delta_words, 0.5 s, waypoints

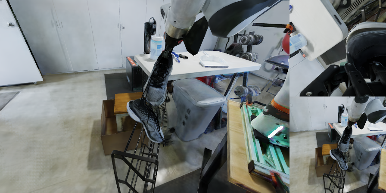R 116 151 608, 1 70 71, -39 66 -64, 24. Camera 370, 2 55 83, 100 -4 0

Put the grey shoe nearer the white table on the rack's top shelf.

R left 34 up 2 near 113 tipaway 16 ccw 38 close 23
